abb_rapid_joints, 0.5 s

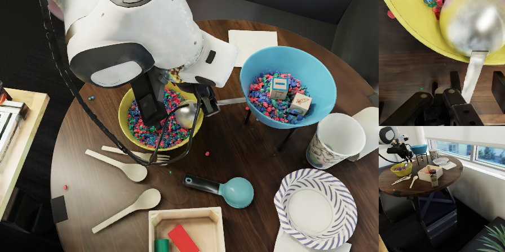R joints 7 11 16 -125 -2 156 -6, 588 247 78, 29 17 -94, -48 88 1, 35. Camera 606 -112 668, -8 44 -89, 98 17 0
MoveAbsJ [6.7,10.7,15.5,-125.4,-2.0,155.9,-5.9], vmax, fine, tool0;
g_MoveTo 35.4;

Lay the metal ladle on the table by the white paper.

MoveAbsJ [8.5,14.6,13.8,-123.3,-5.8,158.3,-2.1], vmax, fine, tool0;
g_MoveTo 35.9;
